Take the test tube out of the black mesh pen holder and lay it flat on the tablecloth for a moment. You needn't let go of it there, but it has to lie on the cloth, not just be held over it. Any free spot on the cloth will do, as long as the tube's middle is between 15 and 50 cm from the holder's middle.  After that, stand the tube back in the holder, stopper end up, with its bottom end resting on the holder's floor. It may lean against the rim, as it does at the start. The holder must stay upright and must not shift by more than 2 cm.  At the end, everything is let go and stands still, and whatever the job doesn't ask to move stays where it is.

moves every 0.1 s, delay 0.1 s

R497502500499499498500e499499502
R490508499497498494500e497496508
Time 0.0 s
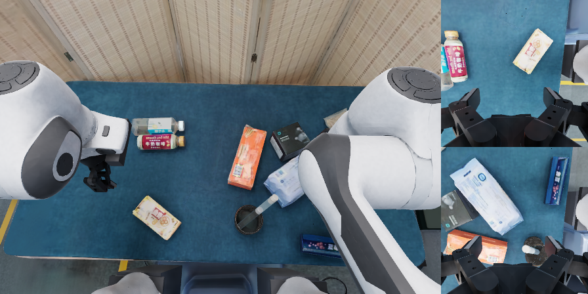C568 R559646291500600497497497400085e556557176 L435645295500600496497496400085e431557180

R479517497494496487500e493492517
R467528493491493479500e489488528
R457539489490490471500e485486538
R448546484490487467500e482485545
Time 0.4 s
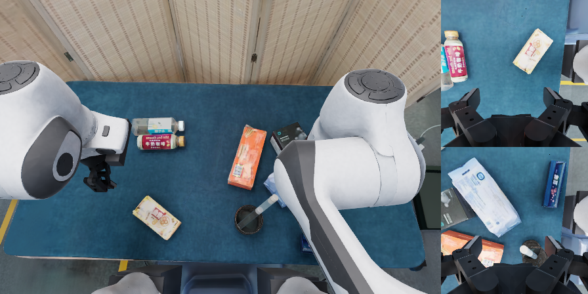C568 R551651290515598492502492400085e553556180 L435645295500600496497496400085e431557180

R443550478492484465500e480486549
R441551473495481466500e479488550
R442548469498479469500e479490548
R445543467501478474500e481493544
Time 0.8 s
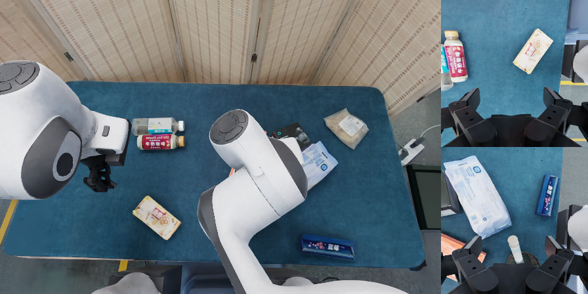C568 R535663284546589492515484402085e548553190 L435645295500600496497496400085e431557180

R450536467502480480500e483495539
R459528472502483485500e486497533
R472519481502489490500e490498526
R486510491501494494500e494498520
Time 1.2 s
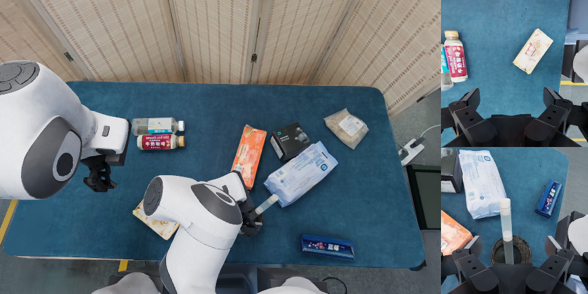C568 R519675272563577507533481408085e544552198 L435645295500600496497496400085e431557180

R495504498500498496500
hold
hold
hold
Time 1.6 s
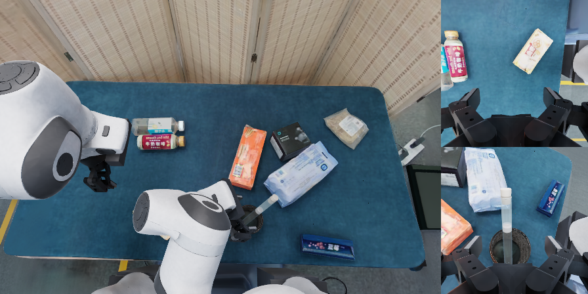C568 R518676272564576509535481408085e543551201 L435645295500600496497496400085e431557180

hold
hold
hold
hold
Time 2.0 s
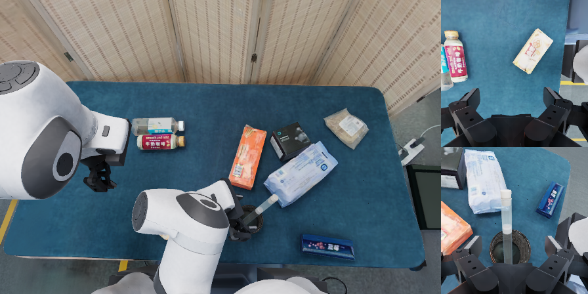C568 R518676272566575509535480408085e543551202 L435645295500600496497496400085e431557180

hold
hold
hold
hold
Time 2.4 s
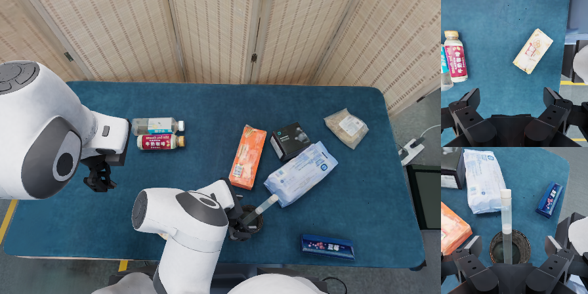C568 R518676272566575508534480408085e542551203 L435645295500600496497496400085e431557180

hold
R508502507500500501460
R516505515500500501460
R524512518500499501463
R526519516500499501472
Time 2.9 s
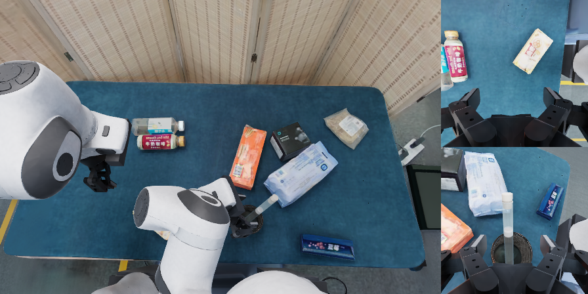C568 R521676275567574508533481408064e543551204 L435645295500600496497496400085e431557180

R525523512499499502481
R521523509499499502490
R516521506
R512519505
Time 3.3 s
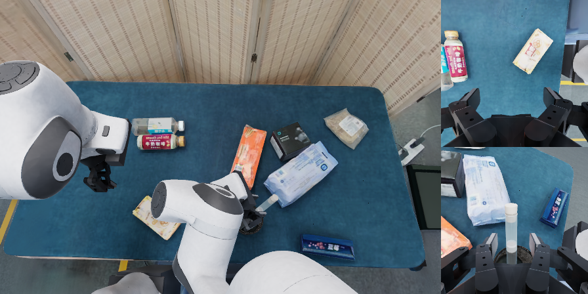C568 R527680278567574508534479408045e543551207 L435645295500600496497496400085e431557180

R510517503
R509516503500499503500
R508515502500499503500
R508515502
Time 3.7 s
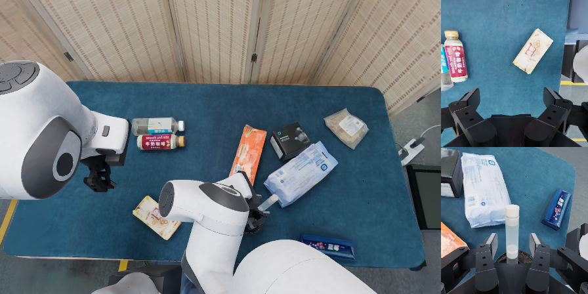C568 R529683278567574508534479408045e543551210 L435645295500600496497496400085e431557180

R508514502
R506512502
R505510502
R503508502
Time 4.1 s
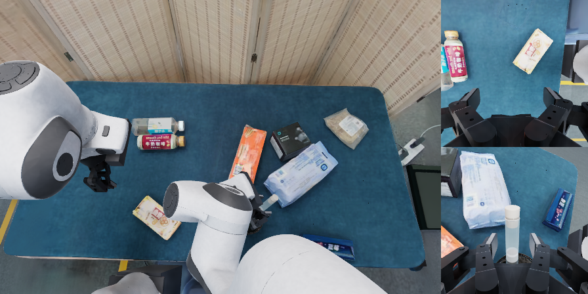C568 R531685278567574508534479409045e543551211 L435645295500600496497496400085e431557180

R502507501
R502507501
R502507501
R503506501
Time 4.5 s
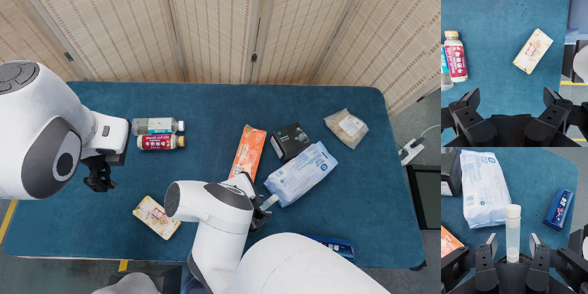C568 R531685279566574508535479409045e543551211 L435645295500600496497496400085e431557180

R502503501
R501501500
hold
hold
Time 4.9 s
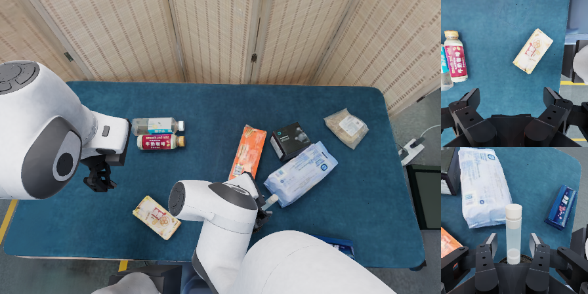C568 R532687279565575508535480408045e543551212 L435645295500600496497496400085e431557180

hold
hold
hold
hold
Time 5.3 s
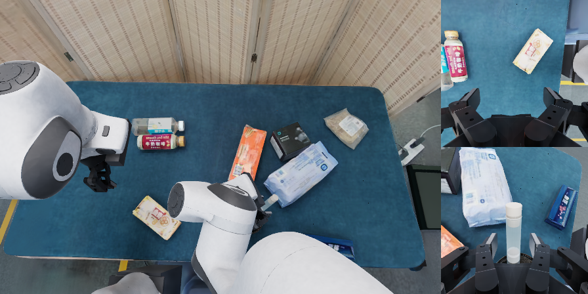C568 R531687279565575509535480409045e542551211 L435645295500600496497496400085e431557180

hold
hold
hold
hold
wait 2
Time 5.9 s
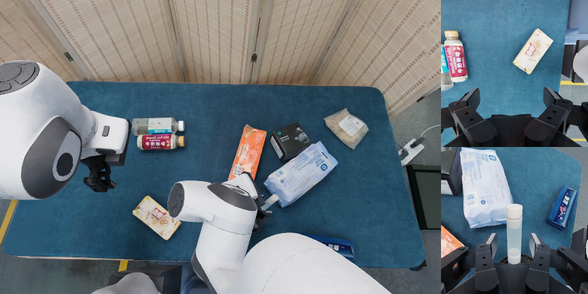C568 R532687279565575509535480408045e542551211 L435645295500600496497496400085e431557180

hold
R500500499500500500460
R500500500500500500460
R500500500500500500460
R500500500500501500468
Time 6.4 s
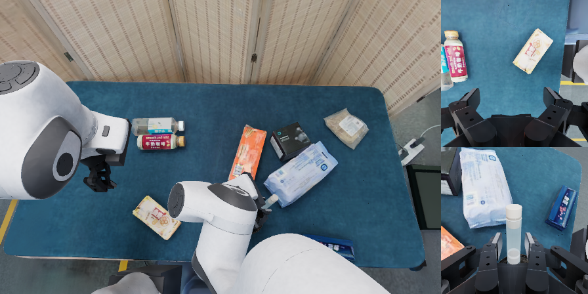C568 R532687279565575509535480408028e542551211 L435645295500600496497496400085e431557180

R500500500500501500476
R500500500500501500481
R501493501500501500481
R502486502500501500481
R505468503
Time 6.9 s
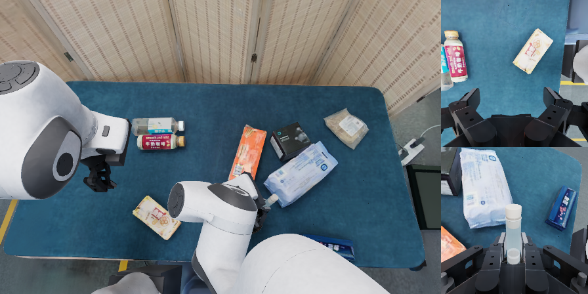C568 R532686279565575509535481408019e543551210 L435645295500600496497496400085e431557180

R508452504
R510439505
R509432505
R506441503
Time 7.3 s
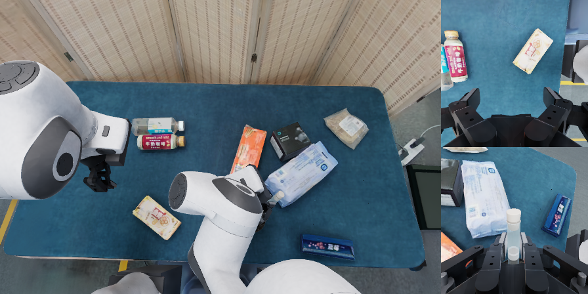C568 R535673282566575508534481408009e544552197 L435645295500600496497496400085e431557180

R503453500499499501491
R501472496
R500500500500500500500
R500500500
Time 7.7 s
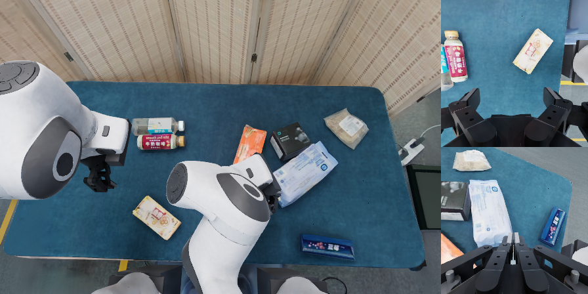C568 R536662283566574511535483408001e546554187 L435645295500600496497496400085e431557180

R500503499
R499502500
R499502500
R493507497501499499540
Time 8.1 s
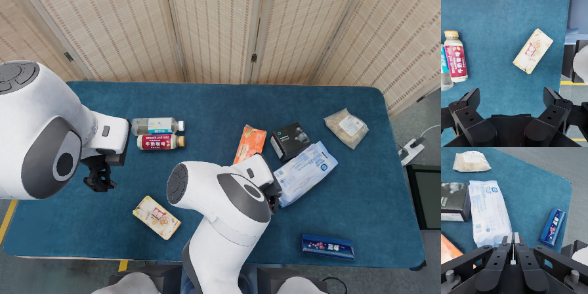C568 R537663283566574511535483408001e546554186 L435645295500600496497496400085e431557180

R488512494502498498540
R478521488504495496540
R470529484505493494540
R470530484505493494540
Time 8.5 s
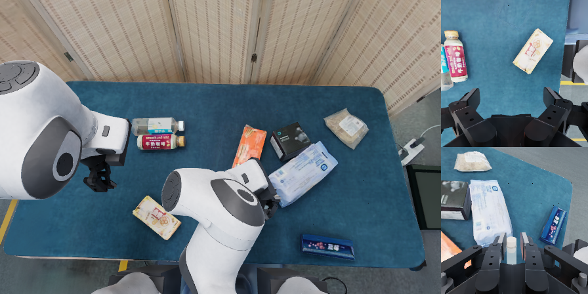C568 R533666281568572515536485408030e544554188 L435645295500600496497496400085e431557180

R470530485505493495540
R473527488504494496540
R476524490503495497539
R478520492502496498530
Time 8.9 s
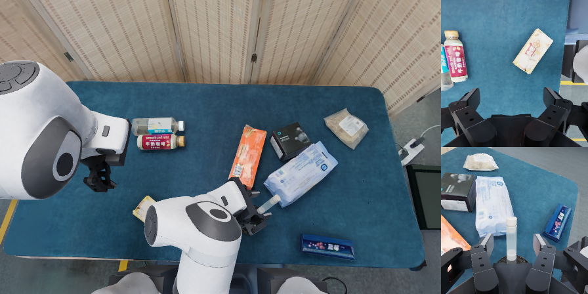C568 R527672277571567523541487410059e542553192 L435645295500600496497496400085e431557180

R479517494502497499522
R483512497501499500513
R485510498501499500505
R487509499
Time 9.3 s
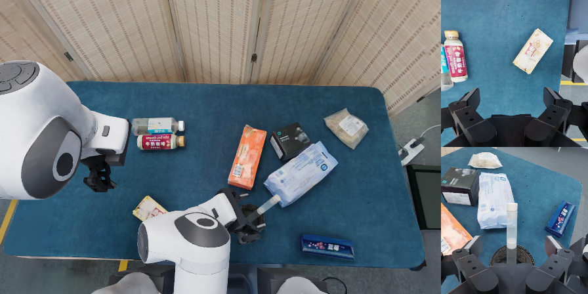C568 R523677274571565527544488411085e541552198 L435645295500600496497496400085e431557180

R487508499501499499500
R487508499
R487508498500499498500
R489506499
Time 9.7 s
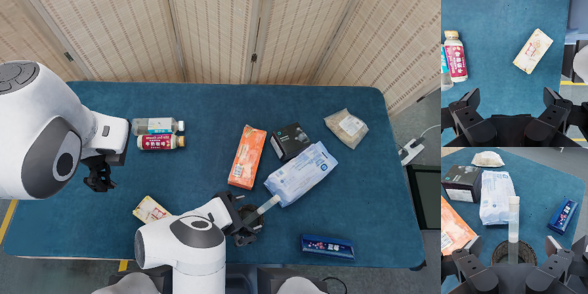C568 R521679273571564529546489412085e540552201 L435645295500600496497496400085e431557180

R492504499
R494502500
R495500501
R496499502
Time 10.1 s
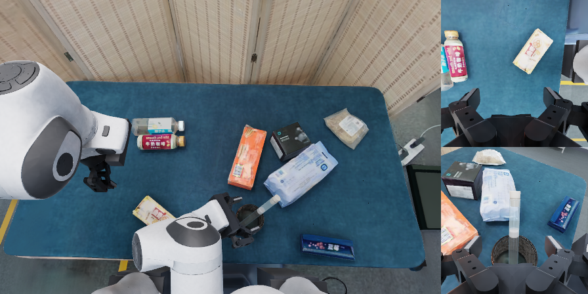C568 R519680273571564529546489412085e540551205 L435645295500600496497496400085e431557180

R496498502
R496499501
R497500501
hold
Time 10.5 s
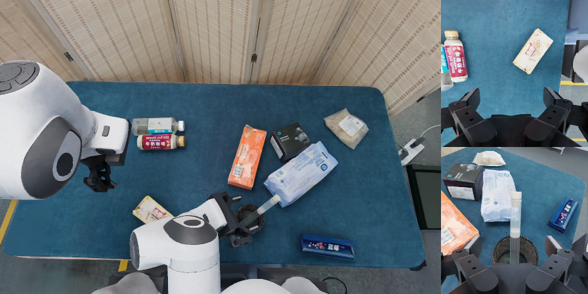C568 R518680273572563529546488412085e539551207 L435645295500600496497496400085e431557180

hold
hold
hold
hold
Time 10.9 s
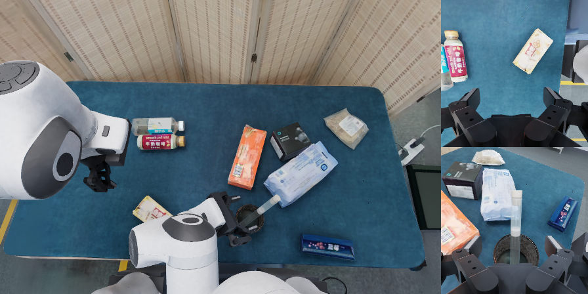C568 R518680273572563528545488412085e539551209 L435645295500600496497496400085e431557180

hold
R513505504501500500460
R522510508502501499460
R529514510501501500463
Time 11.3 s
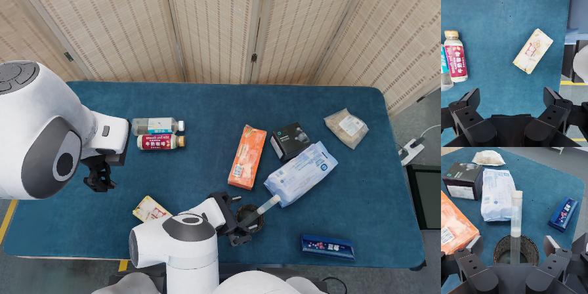C568 R520680274573562529545488411073e539551209 L435645295500600496497496400085e431557180

R524514507500501501472
R520516506500501502481
R517515505500501502490
R515515505
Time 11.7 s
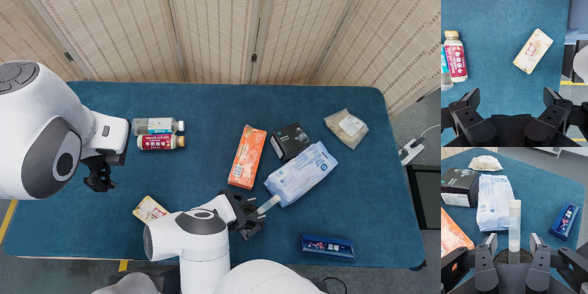C568 R526682276575560529544488411045e539551211 L435645295500600496497496400085e431557180

R514515504499500503500
R512514503499500503500
R511512502499500503500
R510512502
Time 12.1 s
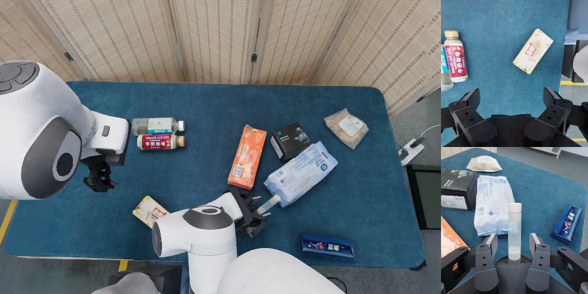C568 R530684278575560528543489410045e540551213 L435645295500600496497496400085e431557180

R510511502500500503500
R509511502500500503500
R507510501499500503500
R505509500499500503500
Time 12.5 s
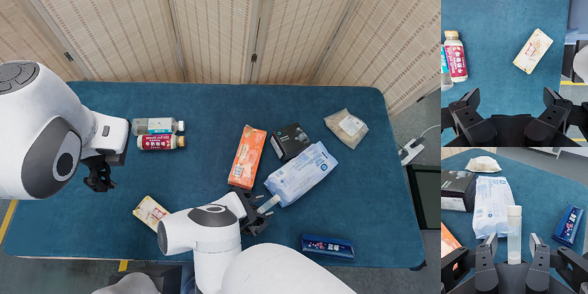C568 R532685279575560529543489410045e540551214 L435645295500600496497496400085e431557180

R503508499499500503500
R502508499499500503500
R502508499499500503500
R502507499499500503500
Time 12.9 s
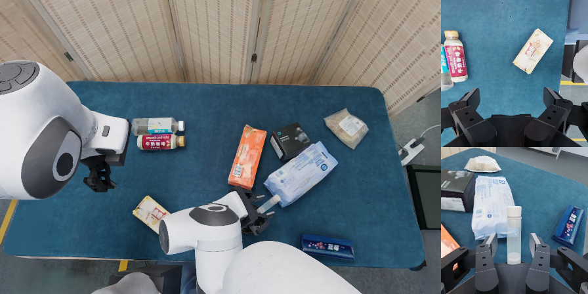C568 R533686279575560528543489410045e540551215 L435645295500600496497496400085e431557180

R502506499
R501504499
hold
hold
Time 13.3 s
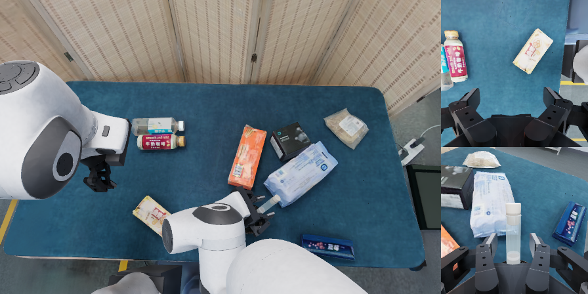C568 R533687278574562528543489410045e540551215 L435645295500600496497496400085e431557180

hold
hold
R500499500500500500460
R500499500500500500460
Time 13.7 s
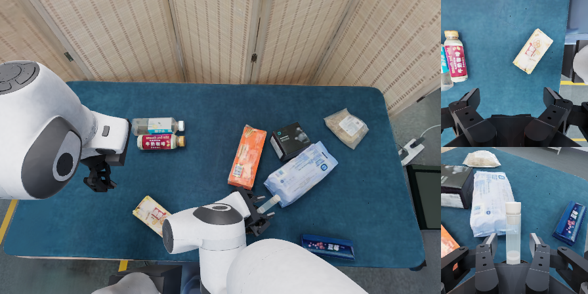C568 R533688278573562528543489410042e540551215 L435645295500600496497496400085e431557180

R500499500500500500460
R500499500500500500468
R500499500500500500477
R500499500500500500481
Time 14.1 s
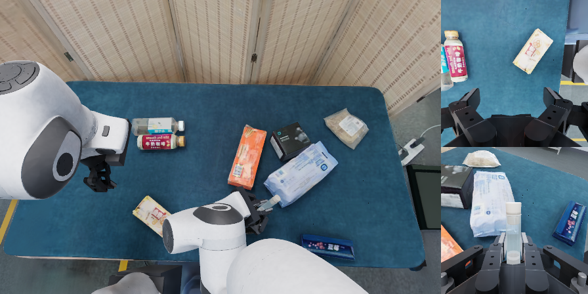C568 R533688278573562528543489410019e540551214 L435645295500600496497496400085e431557180

R499499500500500500481
R499499500500500500481
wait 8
R501492501
R502485502
R505467503
R509452505
R511440507
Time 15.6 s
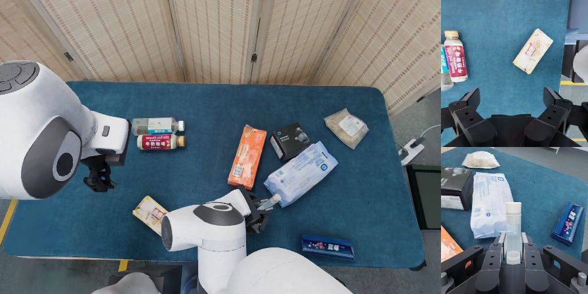C568 R533684279573563526542488410019e541551209 L435645295500600496497496400085e431557180

R515433507502498499490
R517442503502498498490
R517454499502499497490
R515473496
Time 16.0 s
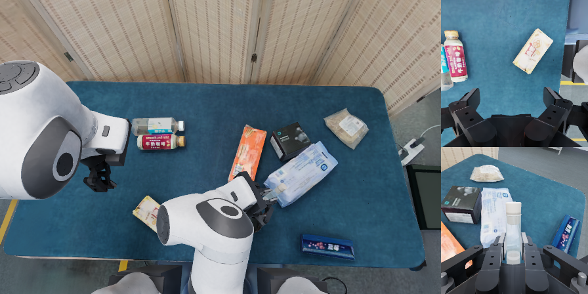C568 R534667283572564528544491411019e544554189 L435645295500600496497496400085e431557180

R513487493499501497490
R511496492498502498490
R510500492497502498490
R509501493497502498490
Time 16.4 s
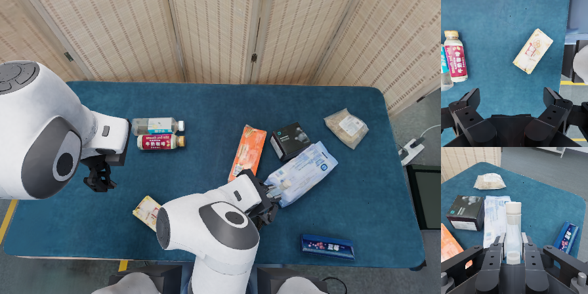C568 R535662283572563531545493411019e546556181 L435645295500600496497496400085e431557180

R509501493497502498490
R507500494498501498490
R505499496
R502499498
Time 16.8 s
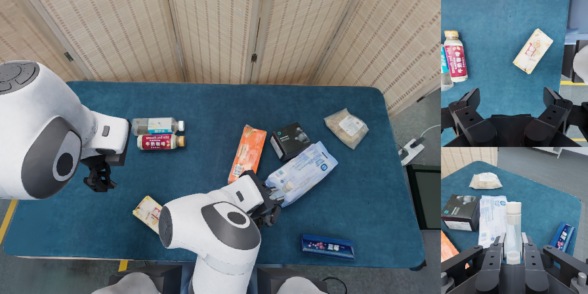C568 R537663281573562528543490410019e546556181 L435645295500600496497496400085e431557180

hold
hold
hold
hold
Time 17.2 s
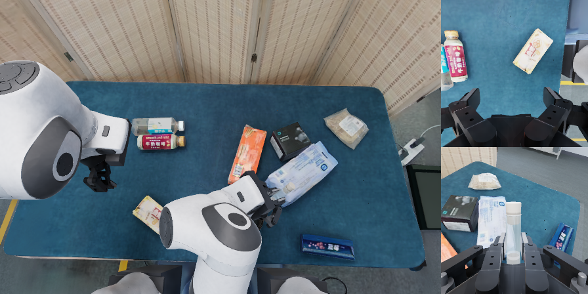C568 R537662281573562528543489410019e546556181 L435645295500600496497496400085e431557180

hold
R494503504499500502490
R489506508498500504490
R477511517496499509490
R466517525494498514490
R464519528493499515490
R462523531491500517490
R460525533490500517490
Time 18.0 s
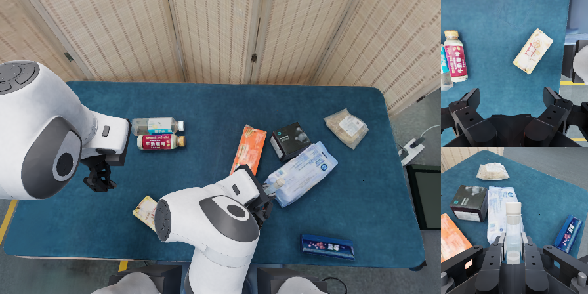C568 R530664285566569528547491412019e546554185 L435645295500600496497496400085e431557180

R457527535490499518490
R465523529491500515490
R465524529491500515490
R463525530491500516490
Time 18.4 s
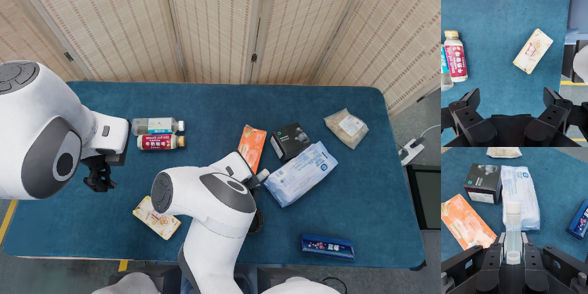C568 R520670293554581524550492414019e544552198 L435645295500600496497496400085e431557180

R458526533491499518490
R466522528492500515490
R465523530492500515490
R463524531492500516490
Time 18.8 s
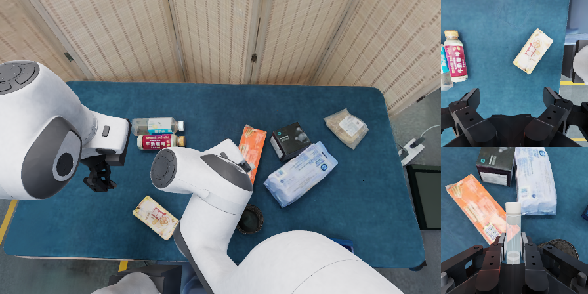C568 R512674299544588520552493415019e544551208 L435645295500600496497496400085e431557180

R458526534491499518490
R466523530492500515490
R466524531492500516490
R463525533492500517490
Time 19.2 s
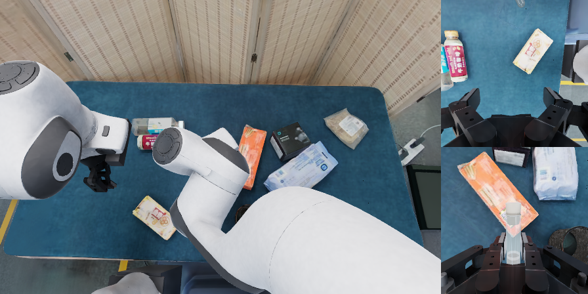C568 R503678305532594515554495416019e544551220 L435645295500600496497496400085e431557180

R459526535491499519490
R467522530492500515490
R468528530493500515490
R468534530493500515490
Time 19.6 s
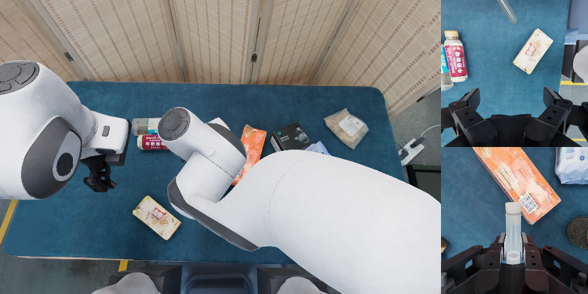C568 R494682311519598509557497418019e545553231 L435645295500600496497496400085e431557180

R468537529493500515490
R474545525494501512490
R480552522495501510490
R484556520496501508490
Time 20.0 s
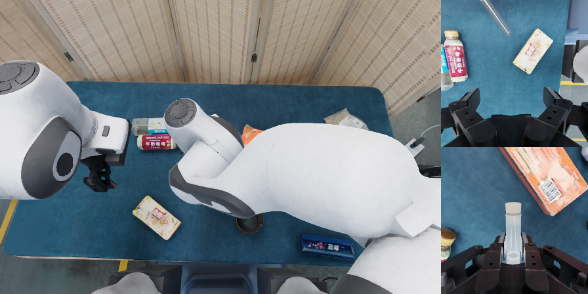C568 R487690316509600504558499418019e545557244 L435645295500600496497496400085e431557180

R488555517498501506490
R490551514499502504490
R491544512500502503490
R492536511501502503490
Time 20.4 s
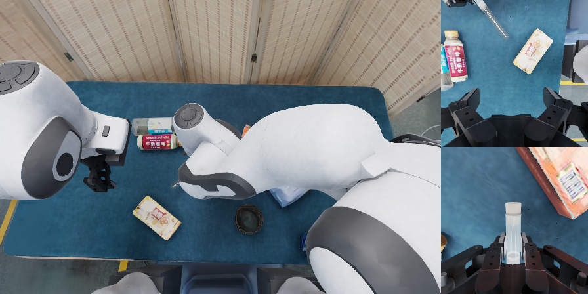C568 R485705317505600501559498419019e545564256 L435645295500600496497496400085e431557180

R492530511502503502490
R494524511502503502490
R494522511502503502490
R495520510502503502490
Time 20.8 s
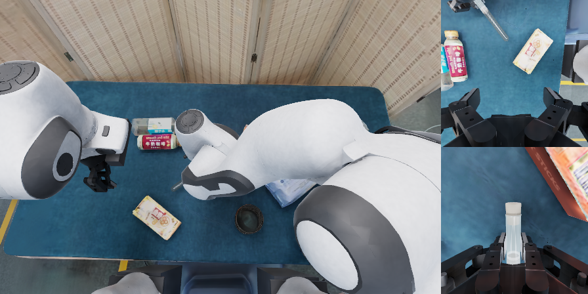C568 R485710318505600501559498419019e544567260 L435645295500600496497496400085e431557180

R495520510502503502490
R496521510501502502490
R496521510501502502490
R496519510501502502490
